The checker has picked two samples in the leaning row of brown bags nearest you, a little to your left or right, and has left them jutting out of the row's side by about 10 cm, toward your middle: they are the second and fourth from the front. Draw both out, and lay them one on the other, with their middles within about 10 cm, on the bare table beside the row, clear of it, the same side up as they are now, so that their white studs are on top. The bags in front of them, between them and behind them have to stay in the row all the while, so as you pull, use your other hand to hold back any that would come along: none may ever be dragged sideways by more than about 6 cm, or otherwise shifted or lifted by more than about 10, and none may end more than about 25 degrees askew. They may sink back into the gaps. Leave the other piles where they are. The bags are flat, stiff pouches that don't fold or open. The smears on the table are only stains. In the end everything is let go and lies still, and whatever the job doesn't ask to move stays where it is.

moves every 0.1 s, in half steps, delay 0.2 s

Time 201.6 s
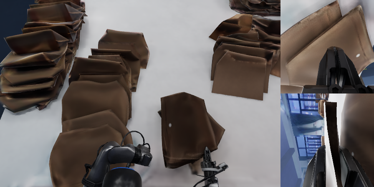C561 R590729295507500600499600500014e556716224 L490735283464593501473490404000e479666277

R525518517489522502490 L504472501
R518510514494514501490 L504480501
R515512515494514501490e481516533 L502482500
R515516517492514500490e478516541 L504478501
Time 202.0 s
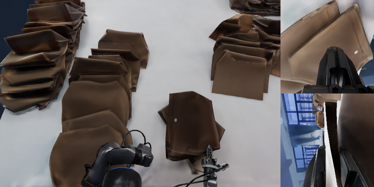C561 R594731297520505598497600495014e552720228 L491731283464593501473490404000e479663275

R519522516490518500490 L504474501
R518520512488514498490 L504478501
R510518510492508499490 L502476500
R500516508 L502470500
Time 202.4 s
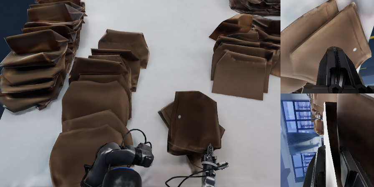C561 R597734299529509595494600493014e550722233 L492727283463593501473490404000e479660274

R495516507 L502472500
R494506509499498496540 L502484500
R494502509499498496540 L502494500
R494500509496496497534 L502496502
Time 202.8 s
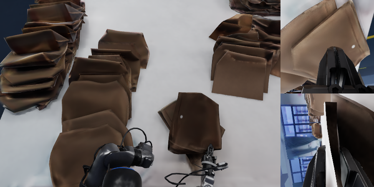C561 R599736299532510594493599491018e549722234 L492723282463593501473490404000e479657272

R492502509496496497515 L502496502
R492502509496496497500 L501498504
R492502509 L501498504
R493500507
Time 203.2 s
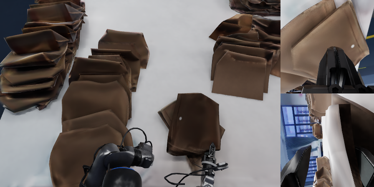C561 R599736299533510594494599492056e549722234 L492723282463593500473490404000e479657272

R495498505
R493500493 L500498500500500500540
R492502480 L500500500500500500540
R490500468 L500500500500500500540
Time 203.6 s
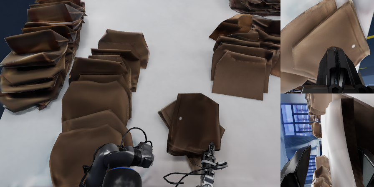C561 R598736300532510594495599491056e549722234 L492722283464593501472490404005e478656272

R491498464e480510488 L500500500500500500540
R491496464e478510490 L500500500500500500539
R491500464 L500500500500500500524
R491500464 L500500500500500500508
